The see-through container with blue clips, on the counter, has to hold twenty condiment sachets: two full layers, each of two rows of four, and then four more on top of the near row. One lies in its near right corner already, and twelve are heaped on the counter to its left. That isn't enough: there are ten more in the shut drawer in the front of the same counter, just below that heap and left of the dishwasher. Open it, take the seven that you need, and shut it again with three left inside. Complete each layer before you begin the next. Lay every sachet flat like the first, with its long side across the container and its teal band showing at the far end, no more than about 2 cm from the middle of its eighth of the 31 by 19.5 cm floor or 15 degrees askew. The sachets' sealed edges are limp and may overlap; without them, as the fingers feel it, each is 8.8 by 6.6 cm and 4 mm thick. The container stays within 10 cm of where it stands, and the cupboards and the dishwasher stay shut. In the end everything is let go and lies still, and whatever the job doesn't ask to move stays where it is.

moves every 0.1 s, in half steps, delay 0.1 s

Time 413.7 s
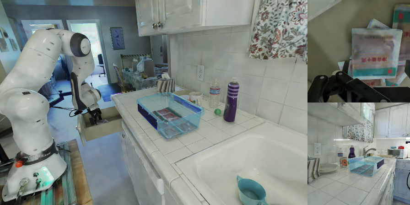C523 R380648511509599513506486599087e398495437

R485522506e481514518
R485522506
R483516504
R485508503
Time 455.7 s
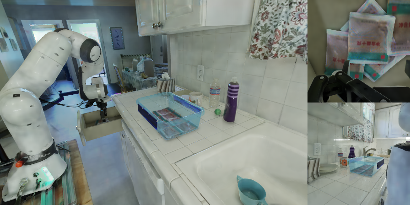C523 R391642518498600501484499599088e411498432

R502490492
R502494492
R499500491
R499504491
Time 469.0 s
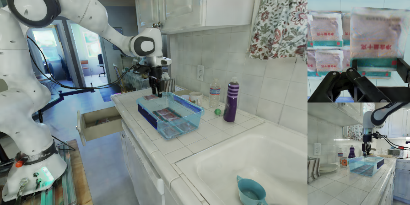C523 R500575452501600499454502589065e406470387

R533554474
R533576477
R527592479e546526507
R522596480e543526509
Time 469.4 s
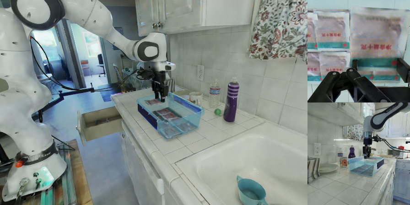C523 R503582448499600500454499589065e411472386

R517588486495498496490
R513572491494496495490
R514546493494498495490
R514536493493498493490
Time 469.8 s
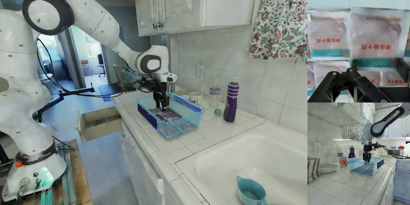C523 R503595447497600501454498589065e416475386

R516530491494500492490
R516530491494500492490
R513528491495502493490
R513526491494502495490
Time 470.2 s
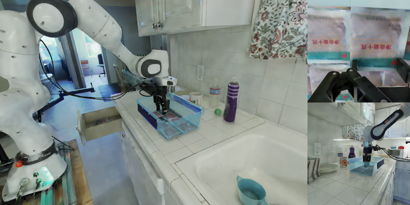C523 R503600447498600501453498588065e418477387

R513524491494502495490
R514524493493502493490
R514524493494502492490
R514520493494502492490
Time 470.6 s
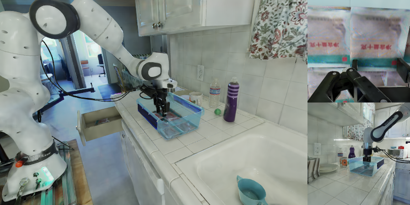C523 R503603447497600501453498588065e420478387

R513514491494502495490
R513508491494502495490
R514504493494502495490
R514504493493502493490
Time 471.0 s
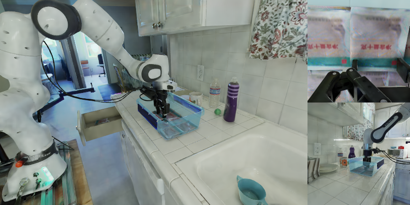C523 R503604447497600501453498588065e421478387

R514504493493502493490
R514502495495500493490
R510502498
R506500498
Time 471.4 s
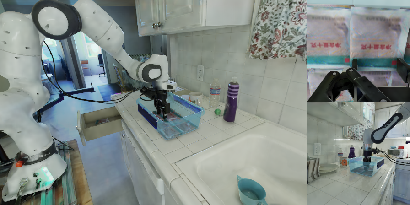C523 R504605446500600498453502588065e421478387

R503502498
hold
hold
hold
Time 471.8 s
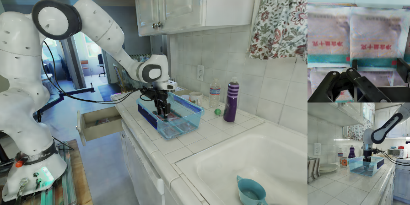C523 R505605445501600498453502588065e421478387

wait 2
R501498502501500502514
R501498502501500502507
R501498502501500502507
hold
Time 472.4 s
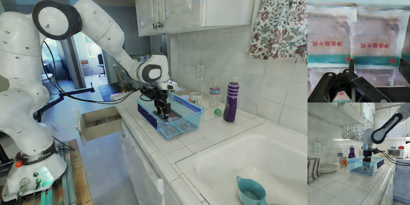C523 R505605446501600498453502588072e421478387

hold
hold
hold
hold
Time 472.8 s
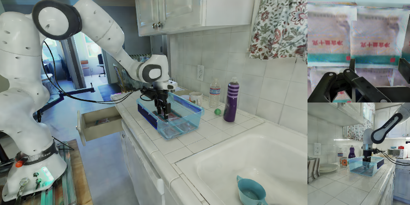C523 R505605446501600498453502588071e421478387

hold
R497500499
R494500499
R496482501
R496466501
R498422501
R498384501
